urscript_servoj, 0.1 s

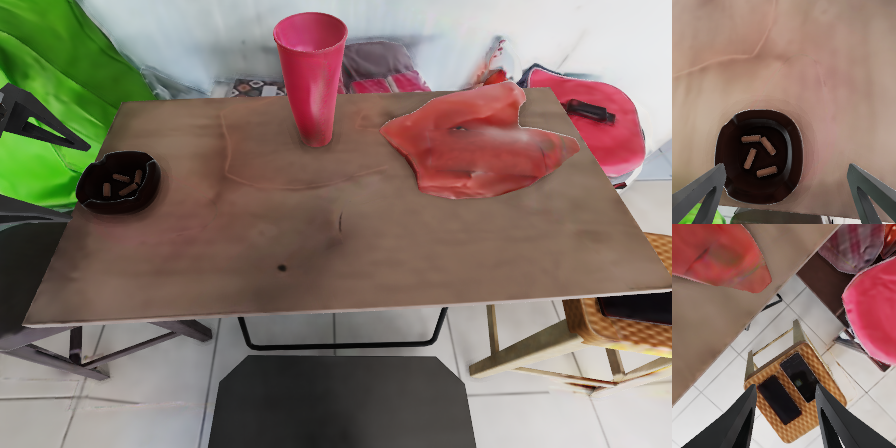R joints -90 78 94 -78 -86 47 63, 529 -471 102, 24 25 -94, 73 -68 1, 44. L joints 75 -83 -82 101 54 -63 -23, 436 336 80, 17 -56 -81, -99 -8 -15, 93. Torso joints 168. Base. Camera 218 21 361, 49 0 -87, 1 -100 1
servoj([-1.5721, 1.3559, 1.6465, -1.3536, -1.4933, 0.8220, 1.0966]) # right
rq_move(143) # right
servoj([1.3135, -1.4528, -1.4340, 1.7670, 0.9454, -1.0978, -0.3936]) # left
rq_move(17) # left
set_torso([0.168])
set_base([0.000, 0.000, 0.0000])

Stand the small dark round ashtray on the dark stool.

servoj([1.2817, -1.4516, -1.4349, 1.7670, 0.8816, -1.0758, -0.3393]) # left
rq_move(50) # left
